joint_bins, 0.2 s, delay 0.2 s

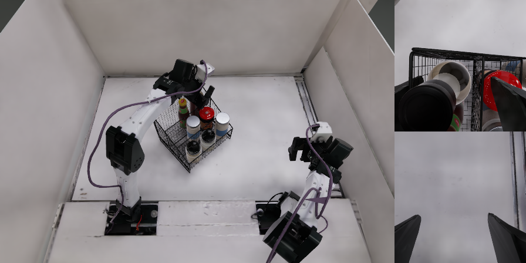R joints -41 44 31 -26 -35 -25, 228 -388 133, 83 2 -56, 2 -100 0, 91. L joints -29 112 109 -39 12 13, 443 27 213, 52 -54 -66, -73 -68 -2, 92. Camera -147 33 940, 49 0 -87, -1 -100 -1

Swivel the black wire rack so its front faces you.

128 128 128 128 128 128 254 121 130 131 125 136 129 255
